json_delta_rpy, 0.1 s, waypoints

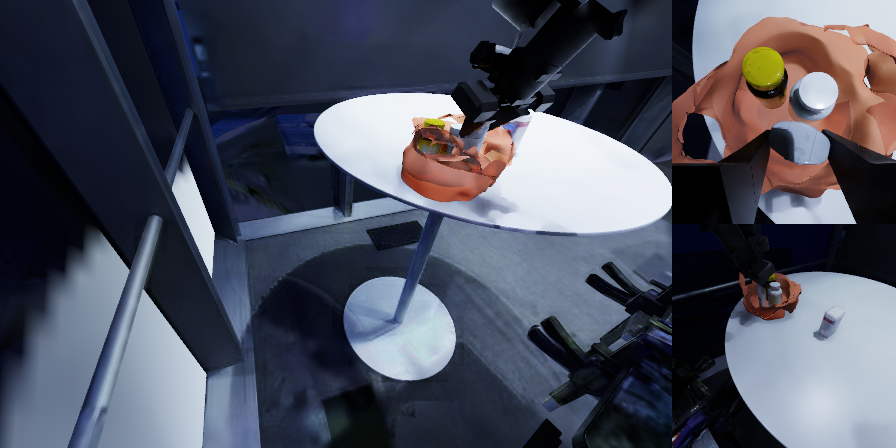R 486 50 111, 45 -4 -89, -10 -100 0, 43. Camera 213 535 279, 64 -44 -63, -54 -84 4

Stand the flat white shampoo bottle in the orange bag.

{"arm": {"position": {"x": -0.6, "y": -0.4, "z": -2.4}, "rotation": {"roll": 0.1, "pitch": 0.0, "yaw": 0.0}, "grip": 0.46}}
